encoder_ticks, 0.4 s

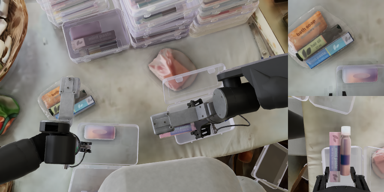R joints 91 46 -134 -126 57 43 4, 224 -108 74, 0 20 -98, 100 4 1, 47. L joints -50 60 98 -123 -124 26 64, 211 192 31, 1 0 -100, -21 -98 0, 22. Camera 108 35 1142, 18 -3 -98, -17 -99 0
3088,2567,520,616,2699,2533,2092,47,1485,2731,3166,647,639,2342,2772,22

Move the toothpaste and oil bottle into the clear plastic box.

3099,2658,499,624,2552,2498,2214,1,1492,2719,3176,668,653,2338,2760,22
